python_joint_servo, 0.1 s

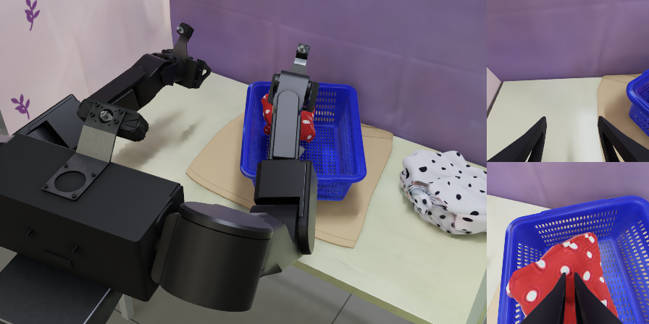R joints -49 -3 17 -63 -15 -8 65, 788 -64 161, 69 21 -69, 19 -98 -10, 9. L joints 49 -20 -36 66 37 12 -38, 810 192 162, 88 -15 -46, -17 -99 0, 55. Torso joints 100. Base. Camera -348 -441 1027, 68 30 -66, 41 -91 0
right.servo_j([-0.858, -0.048, 0.301, -1.107, -0.265, -0.148, 1.127])
right.gripper.move(0.009)
left.servo_j([0.854, -0.349, -0.625, 1.160, 0.649, 0.207, -0.672])
left.gripper.move(0.055)
torso.move(0.100)
base.move(0.000, 0.000, 0.000)

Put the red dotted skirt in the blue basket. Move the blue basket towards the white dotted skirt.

right.servo_j([-0.799, -0.018, 0.345, -1.161, -0.296, -0.184, 1.129])
right.gripper.move(0.000)
left.gripper.move(0.056)
base.move(0.000, 0.000, -0.001)
